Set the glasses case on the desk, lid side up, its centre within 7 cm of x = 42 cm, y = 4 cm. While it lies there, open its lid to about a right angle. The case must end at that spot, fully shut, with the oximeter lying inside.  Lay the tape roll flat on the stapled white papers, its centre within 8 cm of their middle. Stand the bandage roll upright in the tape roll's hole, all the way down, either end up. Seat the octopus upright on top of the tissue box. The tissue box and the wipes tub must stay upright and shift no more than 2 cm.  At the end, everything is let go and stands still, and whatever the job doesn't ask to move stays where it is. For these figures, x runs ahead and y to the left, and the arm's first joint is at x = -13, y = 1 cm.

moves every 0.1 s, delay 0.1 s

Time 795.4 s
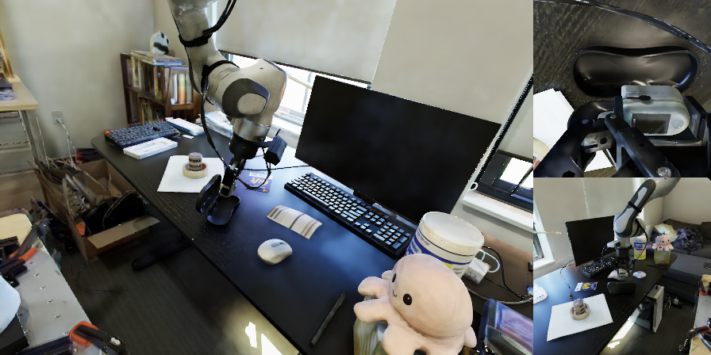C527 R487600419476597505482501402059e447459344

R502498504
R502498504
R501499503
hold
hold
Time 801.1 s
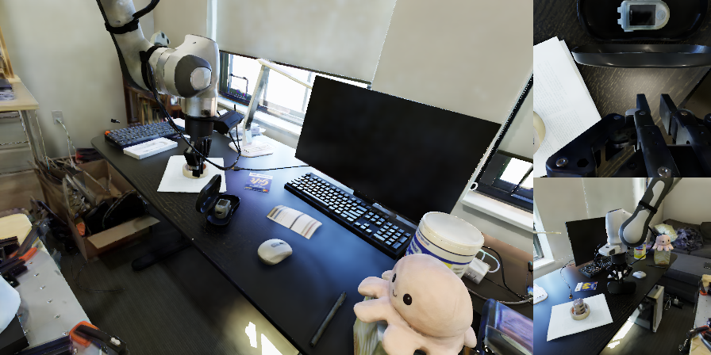C527 R464594426499600499481499402013e429451346

R501501500501500500492
hold
hold
hold
hold
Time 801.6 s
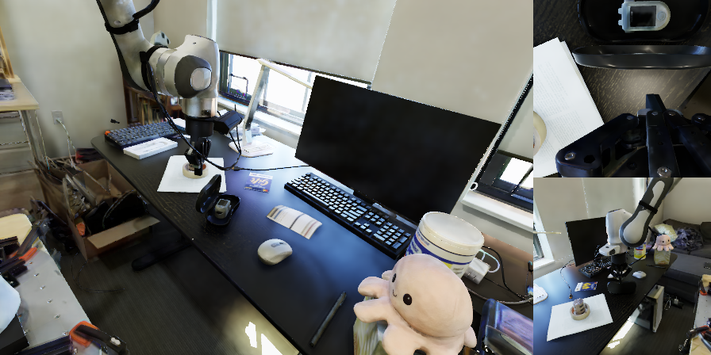C527 R464594426500600500481500402000e429451346

hold
hold
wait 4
R499510501
R499520501
R512523498
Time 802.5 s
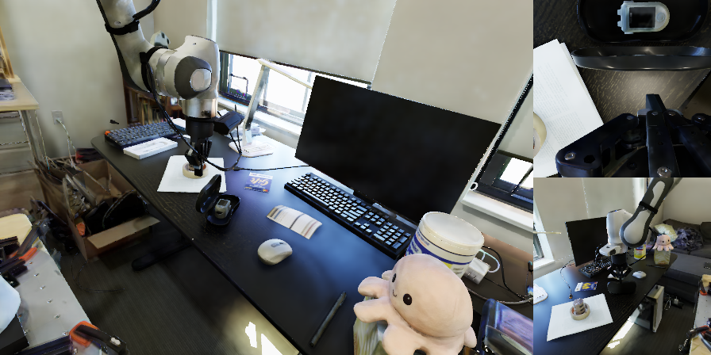C527 R464595426500600500481500402000e429451346

R526524496
R541520494
R552516494
R553520497
R550527497
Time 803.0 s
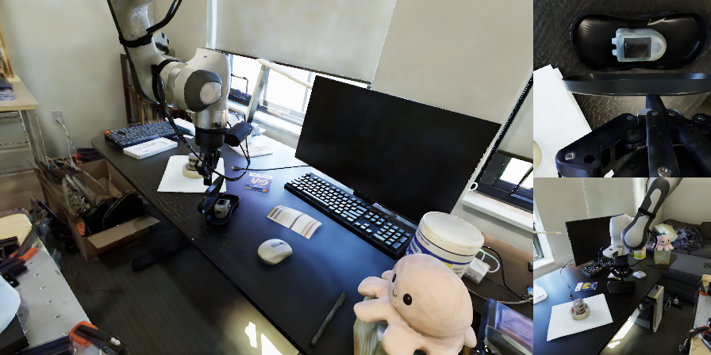C527 R473600423500600501480501402000e435454348

R537534500
R526537503
R515534506
R509529507
R506520507
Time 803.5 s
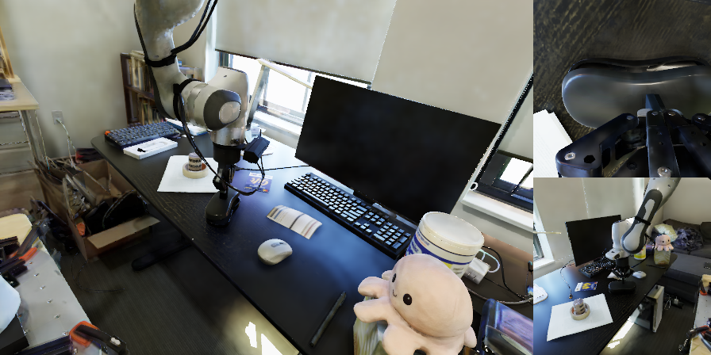C527 R484609420499600501480500402000e442460350

R506513507
R506508506
R506507506
R505507505
R505507505
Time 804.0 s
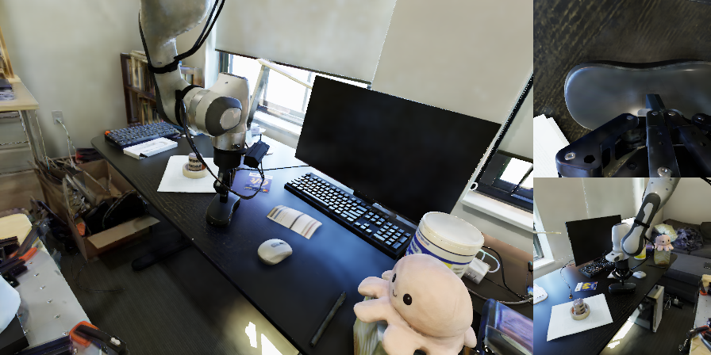C527 R484611421499600501480501402000e444462352

R504507504
R503507504
R501507502
R498507501
R497507501
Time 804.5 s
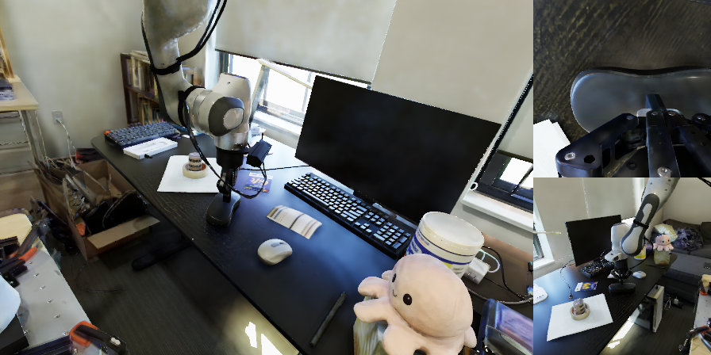C527 R486611422500600501481501402000e444462352

R497506501
R497506501
R497506501
R497506501
R497506501
R497506501
R497506501
R497496501
R497485501
R494462497499500501540
R491439492499500501540
R487424487499500501540
R484416481499500501540
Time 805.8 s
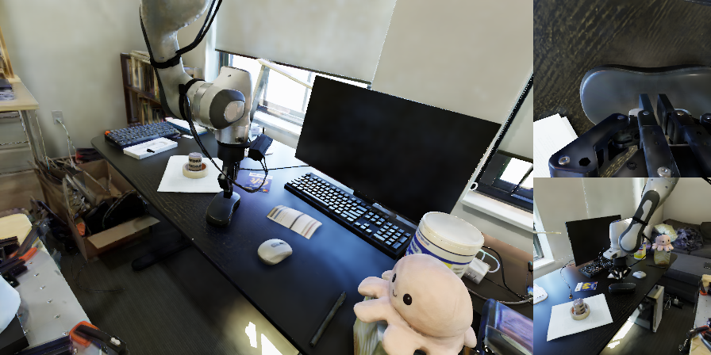C527 R487605424501600501482501402018e442460351

R482429476499501502540
R481445474498501502540
R483466476498501502540
R485482480498500502536
R486491483499500502526
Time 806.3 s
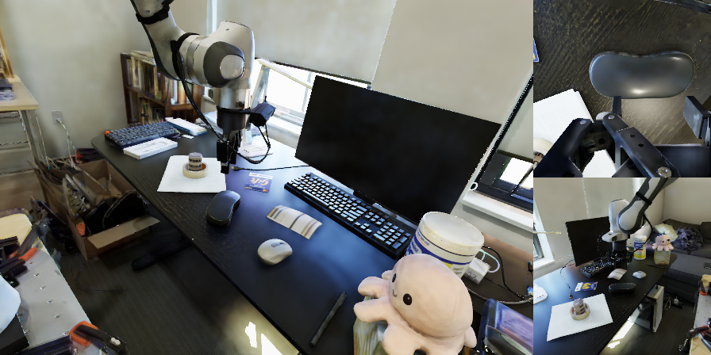C527 R486585422502600501482502402067e432450342

R487494485499501503516
R489493486499501502507
R490492487
R491492488
R493493491
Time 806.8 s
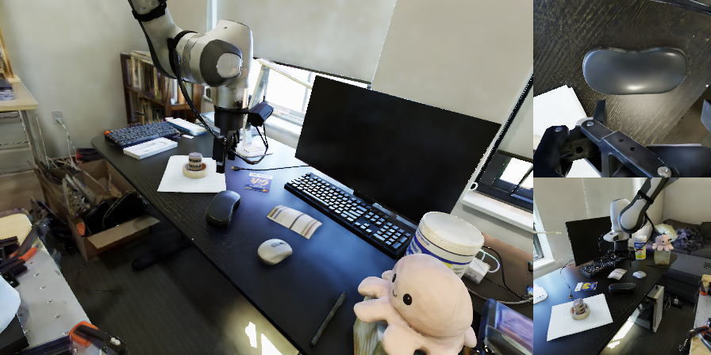C527 R484584420500600501481501402088e431449340

R496495495
R498498498
hold
R501502502
R502502502
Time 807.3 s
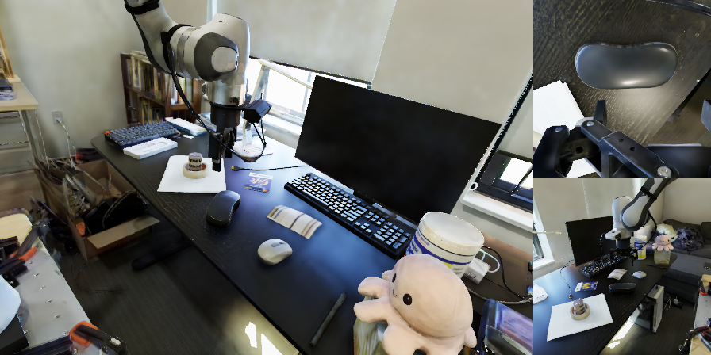C527 R482582418500600500481500402088e428447338

R502502502
R502502502
R501502503
R501502503
R501502503
R501502503
R502501503
R502501503
R502500503
R501500502
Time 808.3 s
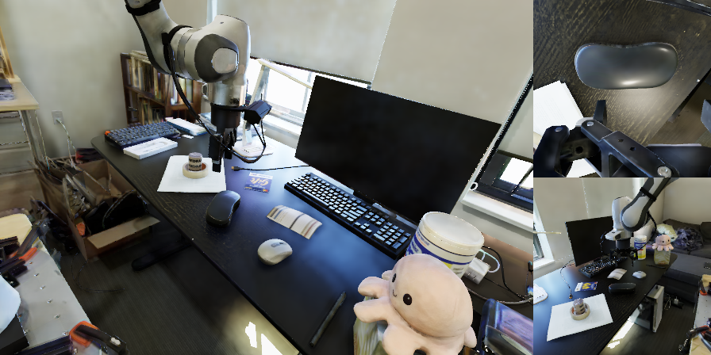C527 R482583418500600500481500402088e429448338

hold
hold
hold
hold
hold
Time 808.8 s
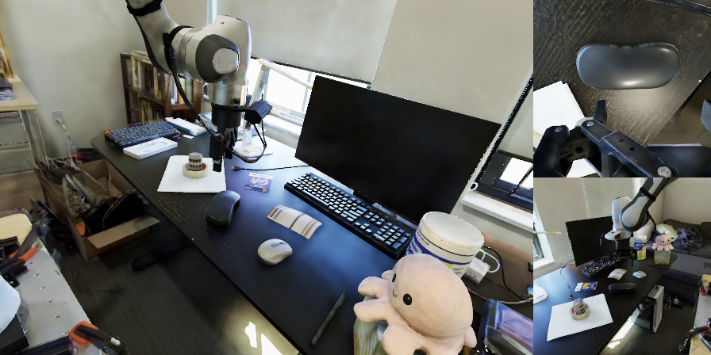C527 R482583418500600500481500402088e429448339

hold
hold
hold
hold
hold
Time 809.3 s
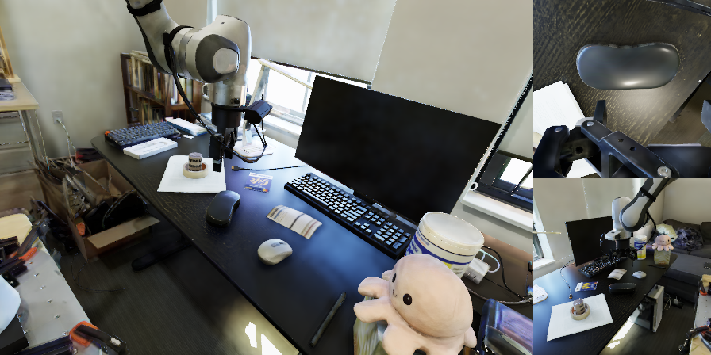C527 R482583418500600500481500402088e429448339

hold
hold
hold
hold
hold
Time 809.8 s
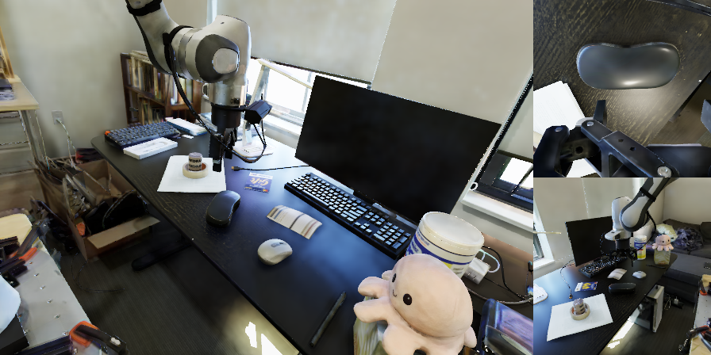C527 R482583418500600500481500402088e429448339

done
